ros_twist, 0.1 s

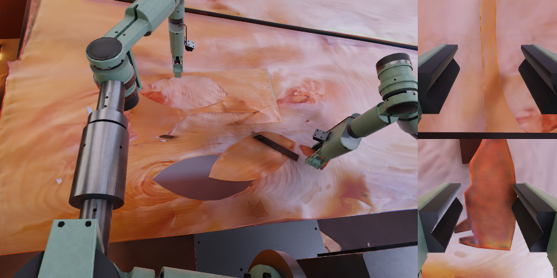R 307 -98 42, 12 5 -99, 77 -64 6, 40. L 670 287 35, -1 2 -100, -100 2 1, 48. Camera 38 296 755, 43 -11 -89, -11 -99 6

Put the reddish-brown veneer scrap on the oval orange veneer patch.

right_twist: {linear: {x: 0.064, y: 0.287, z: -0.002}, angular: {x: -0.02, y: 0.05, z: 0.24}}
right_gripper: {position: 0.036}
left_twist: {linear: {x: 0.000, y: 0.000, z: 0.000}, angular: {x: 0.00, y: 0.00, z: 0.00}}
left_gripper: {position: 0.050}
